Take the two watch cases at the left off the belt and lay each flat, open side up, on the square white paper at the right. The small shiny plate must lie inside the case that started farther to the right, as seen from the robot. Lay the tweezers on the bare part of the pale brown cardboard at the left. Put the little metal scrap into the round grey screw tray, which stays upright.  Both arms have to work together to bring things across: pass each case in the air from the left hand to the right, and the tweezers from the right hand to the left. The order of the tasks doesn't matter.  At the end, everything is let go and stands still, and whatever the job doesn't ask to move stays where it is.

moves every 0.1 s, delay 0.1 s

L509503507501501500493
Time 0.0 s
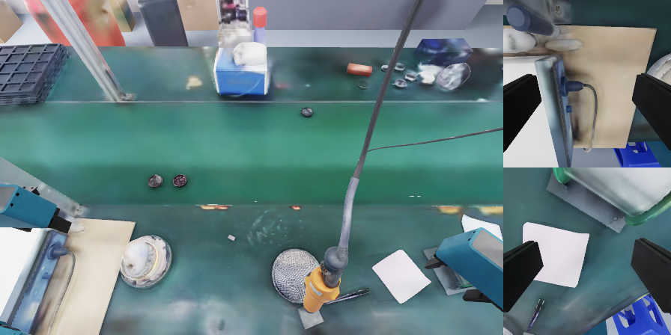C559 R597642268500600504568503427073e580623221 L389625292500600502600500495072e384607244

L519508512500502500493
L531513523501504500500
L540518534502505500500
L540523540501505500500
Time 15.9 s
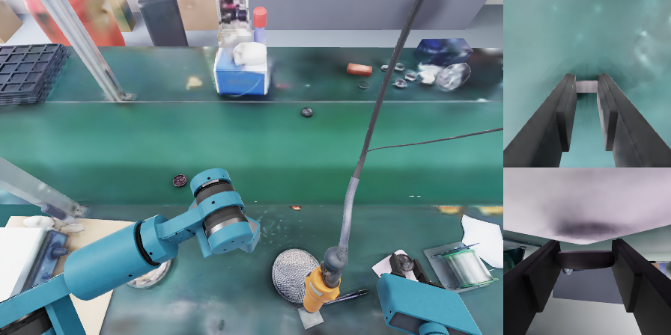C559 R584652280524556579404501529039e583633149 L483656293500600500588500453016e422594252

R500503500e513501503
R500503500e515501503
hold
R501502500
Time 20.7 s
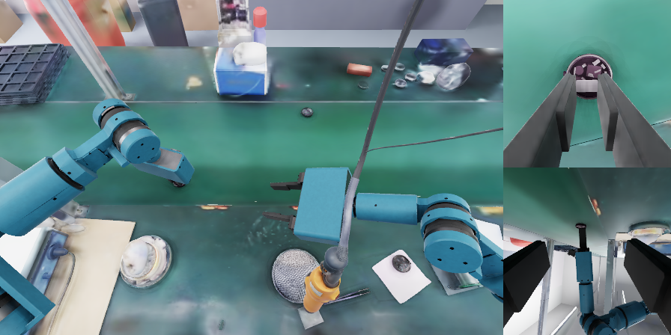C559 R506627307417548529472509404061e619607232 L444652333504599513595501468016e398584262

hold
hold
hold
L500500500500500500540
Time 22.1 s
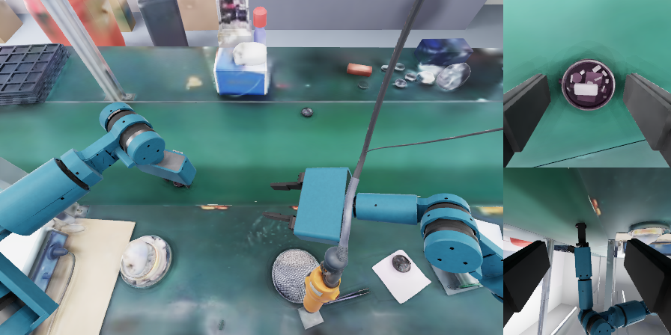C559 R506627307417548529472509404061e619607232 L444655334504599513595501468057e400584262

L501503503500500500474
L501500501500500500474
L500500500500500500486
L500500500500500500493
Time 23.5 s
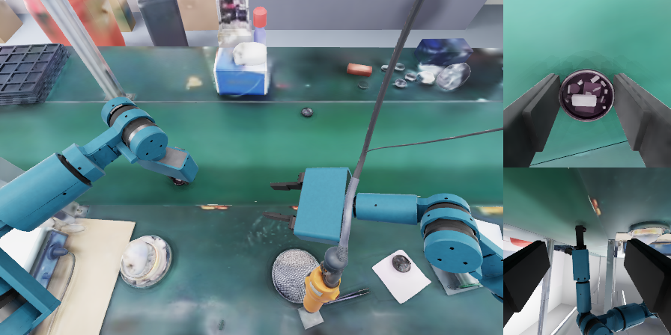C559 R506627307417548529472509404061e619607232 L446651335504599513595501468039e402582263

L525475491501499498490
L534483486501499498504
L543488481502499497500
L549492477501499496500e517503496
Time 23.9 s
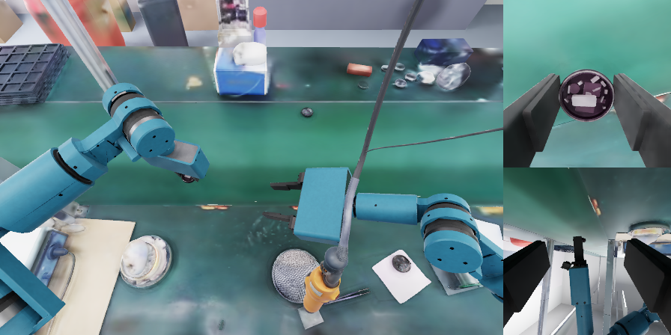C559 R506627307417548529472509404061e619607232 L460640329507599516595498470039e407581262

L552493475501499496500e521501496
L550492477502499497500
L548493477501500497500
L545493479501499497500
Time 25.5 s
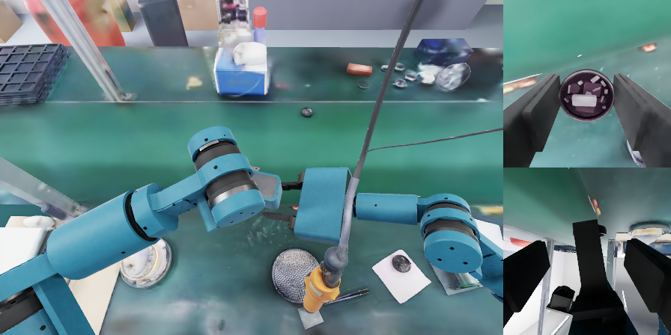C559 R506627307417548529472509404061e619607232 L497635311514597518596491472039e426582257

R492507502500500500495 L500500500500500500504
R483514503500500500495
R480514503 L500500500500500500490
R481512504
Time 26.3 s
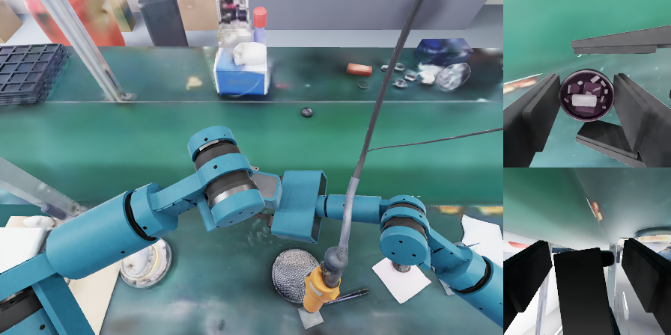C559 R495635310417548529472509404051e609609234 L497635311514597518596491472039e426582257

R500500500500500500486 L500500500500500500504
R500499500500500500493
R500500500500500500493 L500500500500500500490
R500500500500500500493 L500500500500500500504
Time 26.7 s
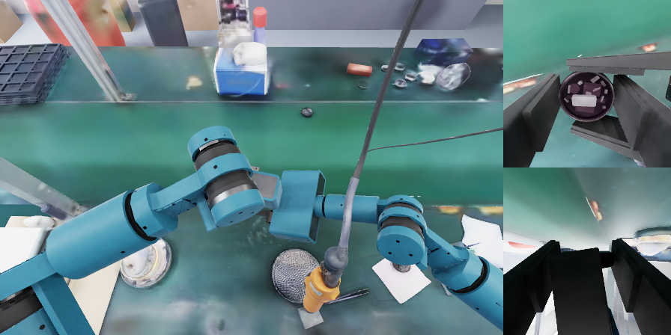C559 R495635310417548529472509404039e608609234 L497635311514597518596491472039e426582257

hold
L500500500500500500490
hold
L500500500500500500504
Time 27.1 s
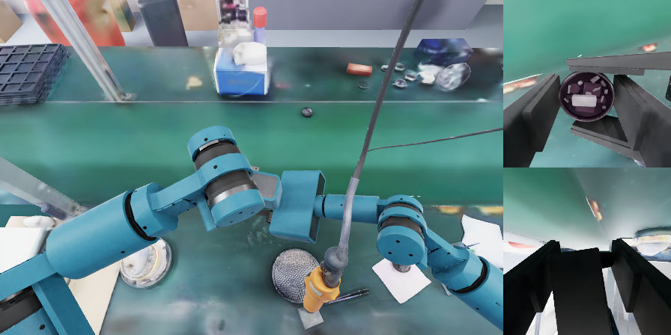C559 R495635310417548529472509404039e608609234 L497635311514597518596491472039e426582257

L499500500500500500514
L500500500500500500513
L500500500500500500506
hold
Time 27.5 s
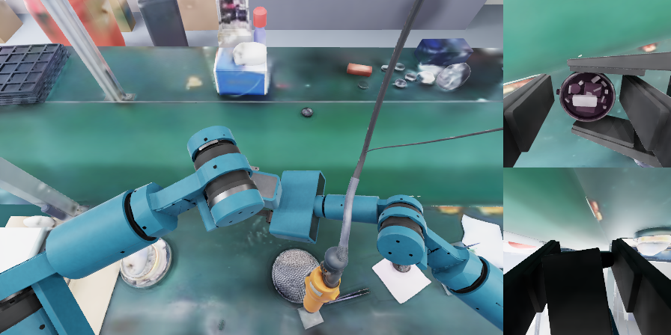C559 R495635310417548529472509404039e608609234 L496635311514597518596491472052e426582257

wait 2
L499492500
L498484500
L498481500
L498481499
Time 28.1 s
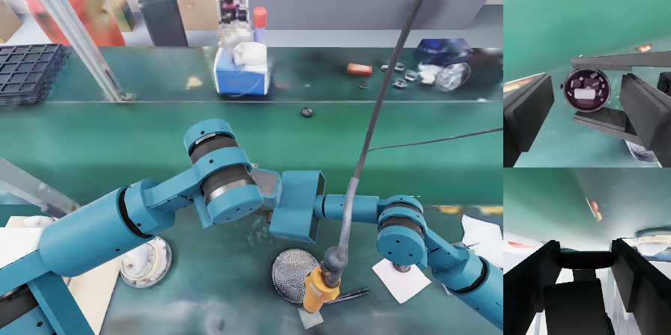C559 R495635310417549529472509404039e608609233 L496631310514597518596492472052e425580258

R508499499500502501490 L495485500
R515499497499504502490 L493488502
R529500494499506502490 L492495493499498501500
R539498493499508503490 L491500482498497502500e492505501
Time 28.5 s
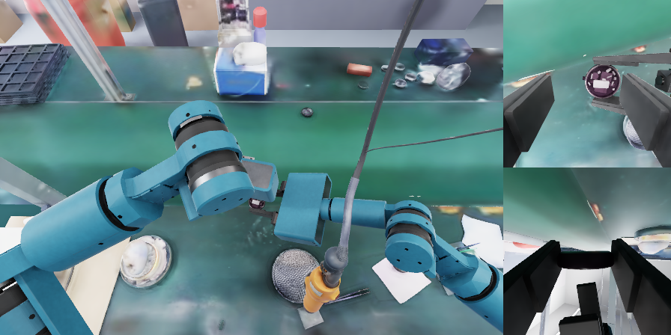C559 R499635309418547532468508405039e612611229 L494625310514597518596492473052e424579259

R550499491498511504490 L486503468496496503500e491512497
R557499489498513504490e529520449 L480505456495495505500
R560502485498517504490e521525437 L481508449495494505520
R558501482498520504490 L484510447495494504520
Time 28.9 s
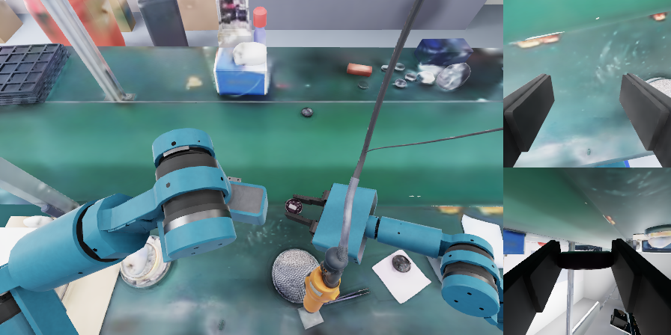C559 R522633305422543546451504413039e623618211 L486626295506599513598496481057e421585257

R552502476499523503490 L488513445494495503509
R549506474499527501490 L491516445495494502500
R541506469498528500490 L495518446496494502500
R535508468498529501490e426523415 L499519446496496500500
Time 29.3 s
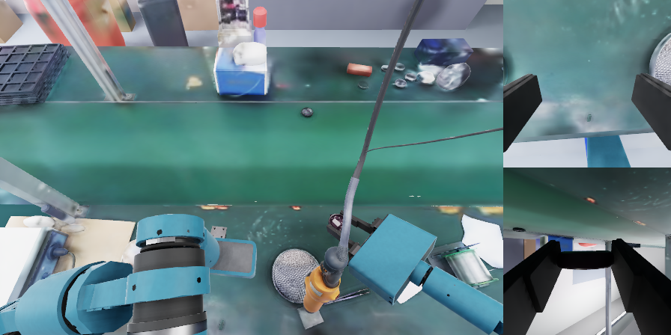C559 R545634296444542572422502438039e618629179 L480632271500600506600500491072e421598249

R532506469499529501490e412511418 L499518453496496500500e509531468
R529506469498529502490 L500516461496496500500e509526470
R529507468497529502490 L501511472497498500500
R530507468497528502490 L500507482499499500500
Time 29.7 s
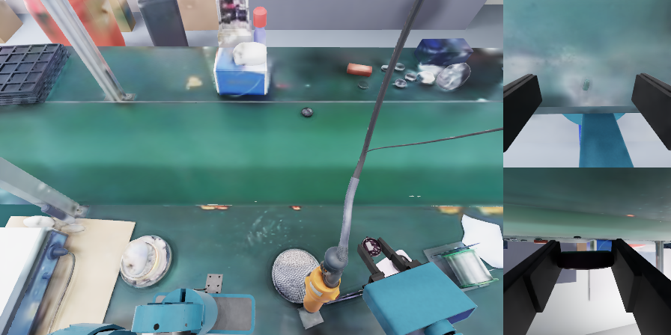C559 R563636281486543589401501484039e581630145 L480639252500600501600501498072e424609237

R528506472498526501490e432471460 L500503491
R526508474498523501490e454474471 L501501497
R521512479496518500490
R518517483494515500504
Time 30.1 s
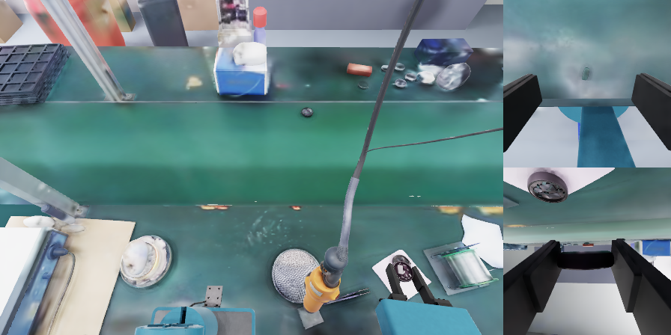C559 R575639270517546587402500519039e558622131 L480640249500600501600500498072e424611235

R513521489494509501490e509503500
R509524493493504502493e517508504
R507519496495502501494
R503513499497500501493
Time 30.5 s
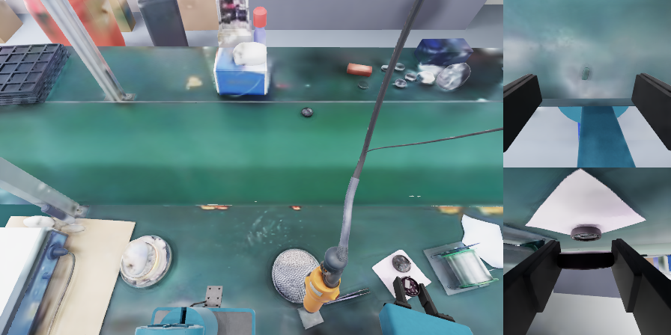C559 R580647267524553581404500528039e559622131 L480640249500600501600500498072e424611235

R501507500e516507504
Re514505503
hold
hold
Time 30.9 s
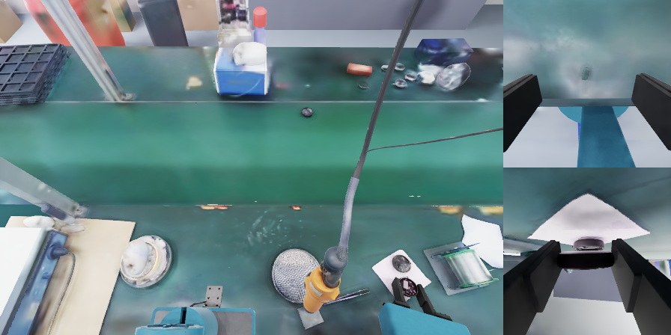C559 R581650267524555580404500528039e563624132 L480640249500600501600500498072e424611235

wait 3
R501501500
R501501501
R500502501e521507505
R500502501e529509506
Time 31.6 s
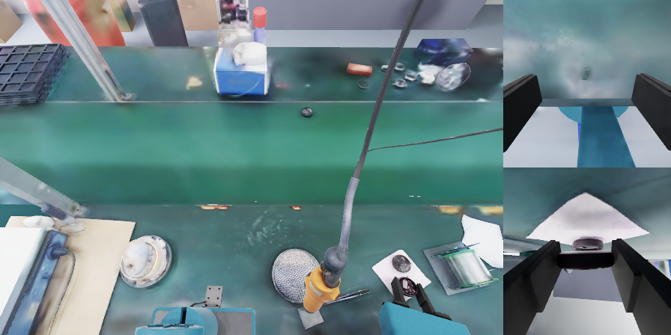C559 R580650267524556580404500529039e564624132 L480640249500600501600500498072e424611235

R500501502
R501501502
R501501501e522506508
R501502501e528507509
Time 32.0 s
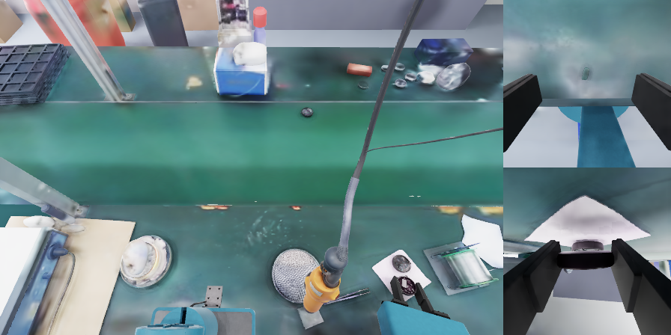C559 R580651267524556580404500529039e572626133 L480640249500600501600500498072e424611235

R502501502
R501501502
R500502501e514504507
R501502501e518504508
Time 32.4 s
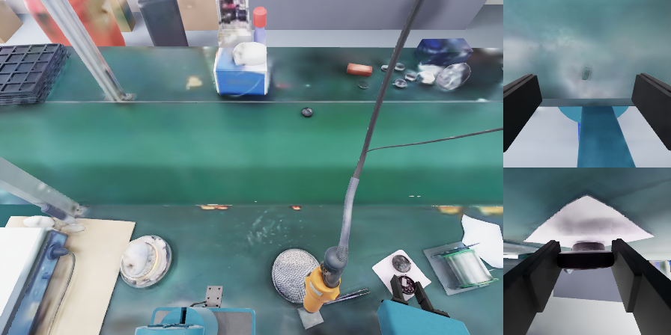C559 R581652268524555580404499529039e579628135 L480640249500600501600500498072e424611235

R501501502
R500502500
R500502500
R500502500e511502505
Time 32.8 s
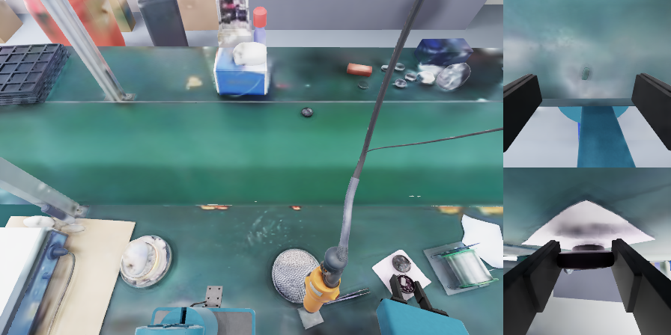C559 R581652268524555580404500528039e583629137 L480640249500600501600500498072e424611235

R501502500e512502506
R501502500
R500503500
R500503500
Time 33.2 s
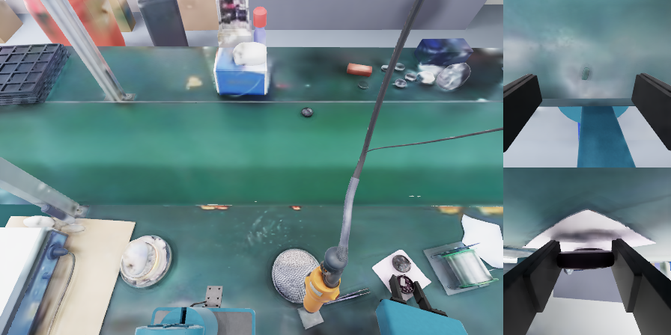C559 R581653268524555580404500528039e586629137 L480640249500600501600500498072e424611235

hold
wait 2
R500499499
R500498499
hold
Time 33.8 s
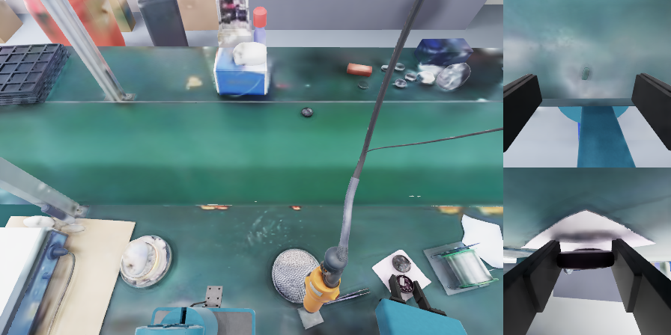C559 R581653268524555580404500528039e586629137 L480640249500600501600500498072e424611235

R500500500500500500514
R500500500500500500510
hold
hold
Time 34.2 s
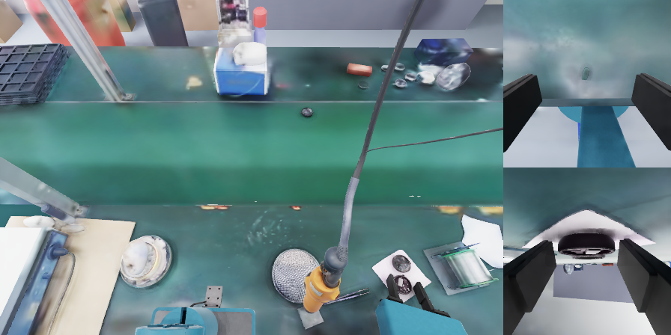C559 R581653268524555580404500528050e586629137 L480640249500600501600500498072e424611235

hold
hold
R500497501498500501500 L499508499500505500460
R500493501495500501500 L499516498500511500460
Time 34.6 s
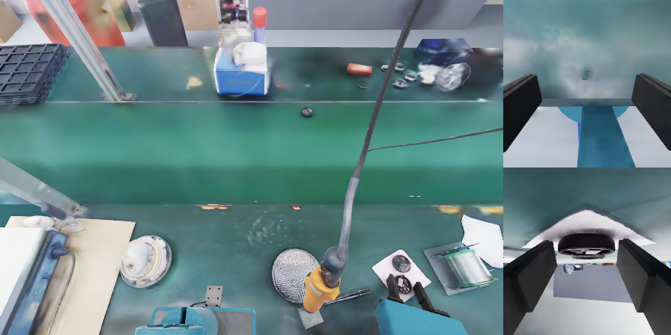C559 R581653268523556580404500528049e586630138 L480641249500600501600500497065e424612234

R500491502494500501500 L499525496500516500469
R500491503494500502500 L500531494500519500485
R500491504491500503500e497510536 L499524494499514501494
R500490505487500504500e493511552 L499515496499508501500
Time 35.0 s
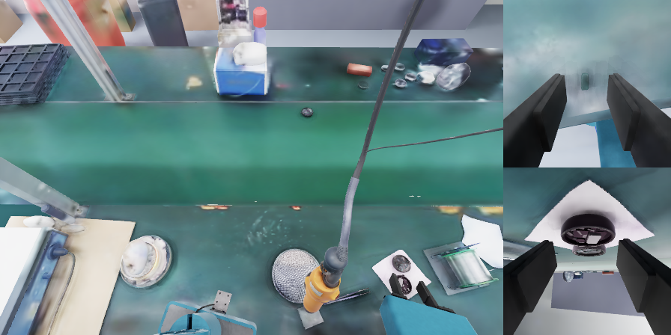C559 R581650268522565573404501528049e582632149 L480651248500600501596500473031e422617229

R498485507479501506500 L499507499500504500500
R496482509472503509500 L499502499
R484482507479514512523 Le506504491
R475487501485524512523e464483564 Le507504489
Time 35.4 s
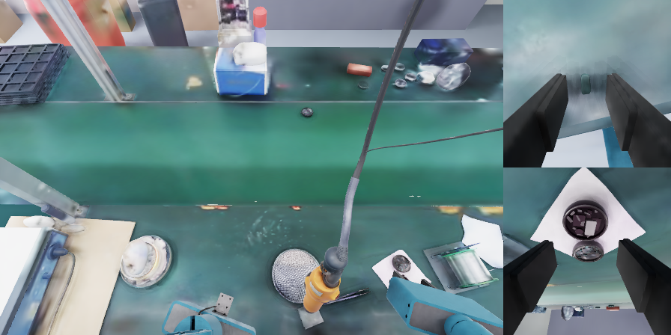C559 R580646269516588545406500534055e573634182 L479654247499600501595501468030e421619226

R469495493487528512512e468483542
R469496493489530510500
R467498491489530511500
R466498490489531512500
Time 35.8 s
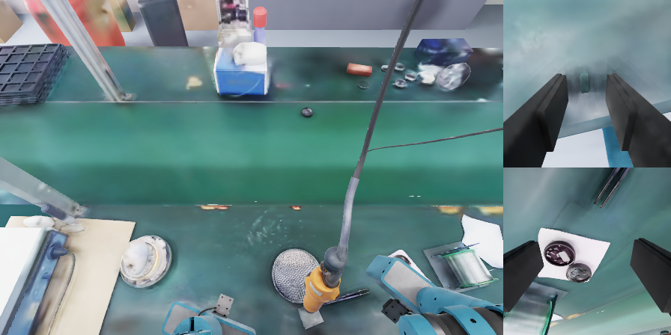C559 R566645265513597519431495572072e558627201 L479654247500600500595500468029e422620224

R472499491490527509500e504492522 Le506503492
R477499493492523507500 Le506503492
R484499496494516506500
R489499497496510504500
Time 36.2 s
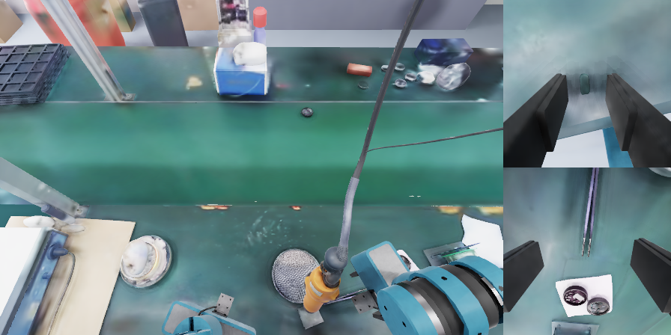C559 R555644262503600502464499593072e556623209 L479654247500600501595500468029e423620222

R495500499499505501500
hold
hold
hold
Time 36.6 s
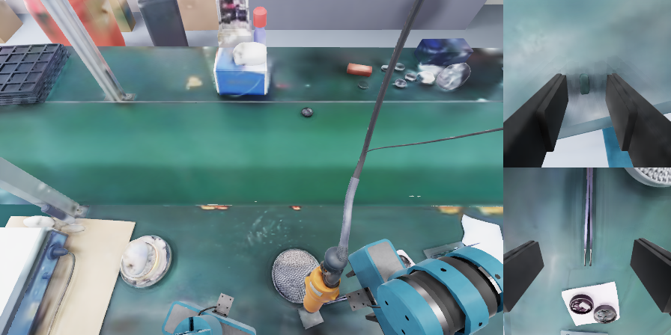C559 R553644261500600500471500596072e556622210 L479654247500600501595500468029e424620222

hold
hold
L500489500500500500540
L500478500500500500540
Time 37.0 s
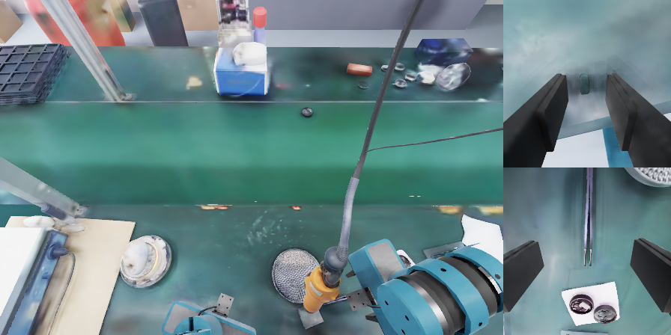C559 R553644261500600500471500596072e556622210 L479653247499600500595501468042e425619223

L502467501500500499530
L502459501500500499515
L502467501
L502479501
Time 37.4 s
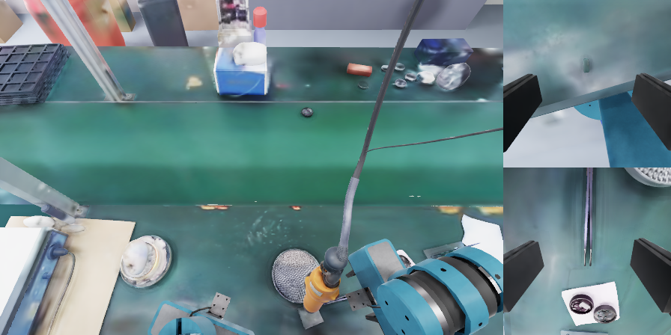C559 R553644261500600500471500596072e556622210 L479640247500600500595500468072e430616225

L500490501
L500497501
hold
hold
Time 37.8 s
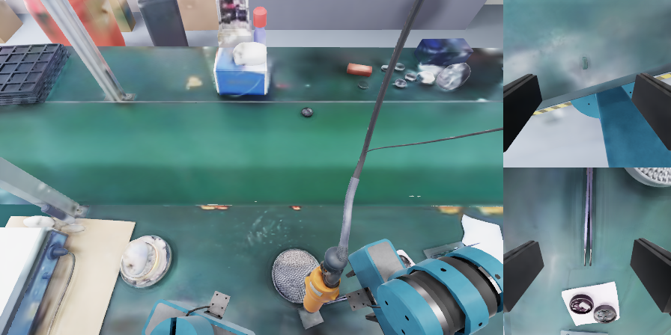C559 R553644261500600500471500596072e556622210 L480635247500600500595500468072e431613228

hold
L500512500500498500460
L500523500500496500460
L499533500500495501469
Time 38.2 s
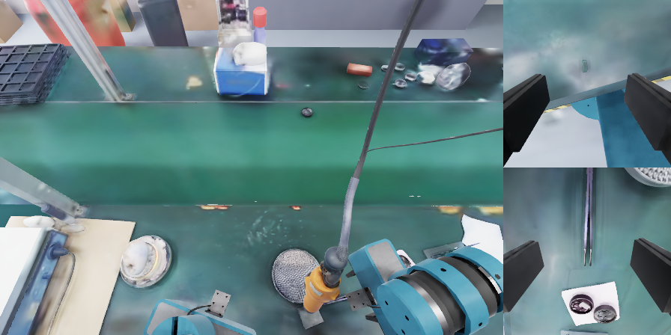C559 R553644261500600500471500596072e556622210 L480638247500600501595500469051e430614228

L499541501500494501485e481514492
L498533500500495501494e485511492
L498521500500497500500
L499510500
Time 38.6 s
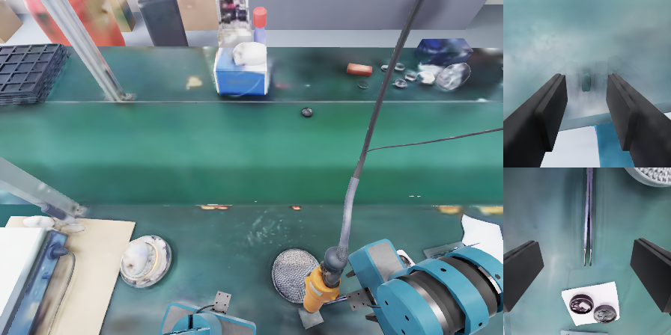C559 R553644261500600500471500596072e556622210 L480652248500600501597500477030e423619225

L499502500
hold
hold
L500501500500502500490
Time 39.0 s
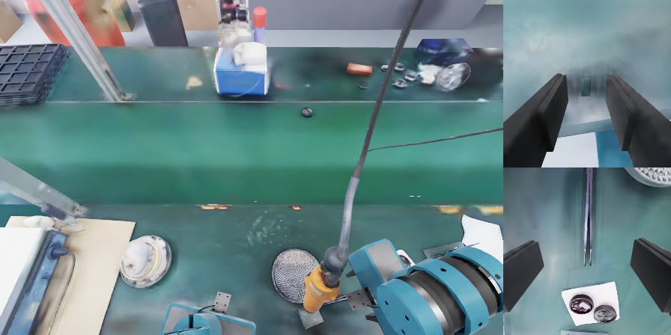C559 R553644261500600500471500596072e556622210 L479654248500600501597500477030e422620224

L500502499500504500490
L500502499500504500495
L500502499500505500500
L499502500500505500500e503502494
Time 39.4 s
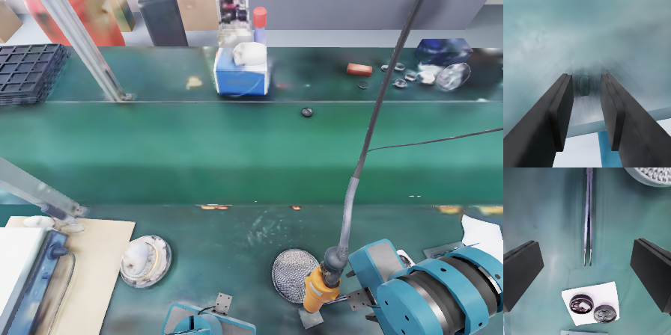C559 R553644261500600500471500596072e556622210 L479655247500600500596500473021e422620224

L499502500500505500500e504503492
L501503498
L500503499
hold
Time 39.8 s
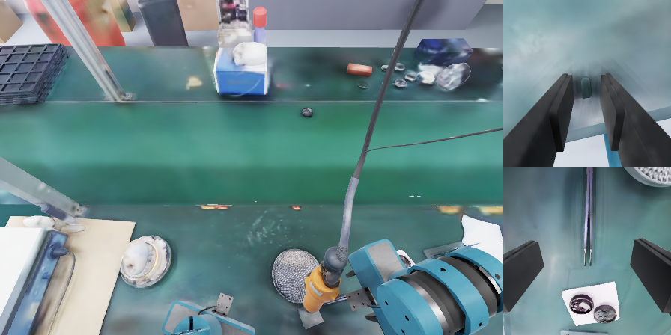C559 R553644261500600500471500596072e556622210 L479655247500600501595500468020e422621222

L500502500
L501503500e505502494
L500500500
L500500500
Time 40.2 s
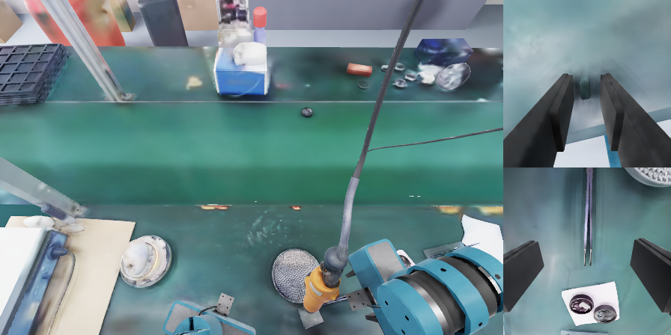C559 R553644261500600500471500596072e556622210 L479656247500600501594500467020e423621221

L500500500
L500499500
hold
L500500500500500500487
L500501500500500500487
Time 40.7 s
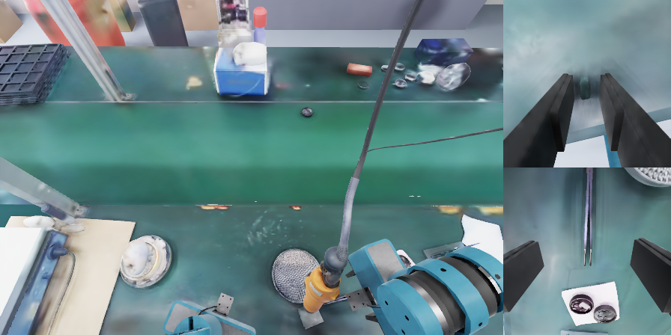C559 R553644261500600500471500596072e556622210 L480656247500600501595500467011e423621221

hold
hold
hold
hold
R503506501500502500460 L499489500
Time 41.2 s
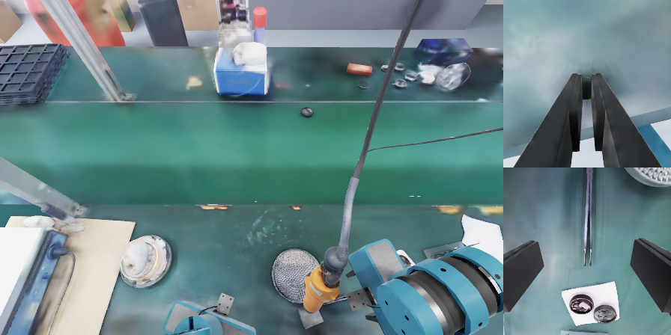C559 R553644261500600500471500596072e556622210 L480656247500600501595500467007e424621221

R505512501500504500460 L498477500
R505513501499504500471 L503472505502506497500
R504511501499503500487e520507500 L506472509504510495500
R502506500500502500495e523506503 L512482515507516492500
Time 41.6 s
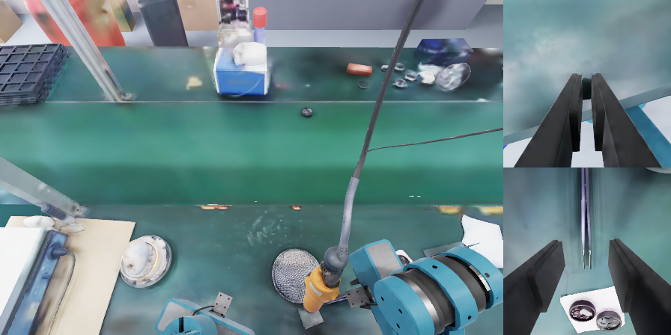C559 R554649262500600499475501597034e558624208 L479647248503600502593498463007e424619224

R503502500 L518492520508522490500
L519496522509524489500
L520498523510526488500
Re517502506 L520498523510526488500e479502506
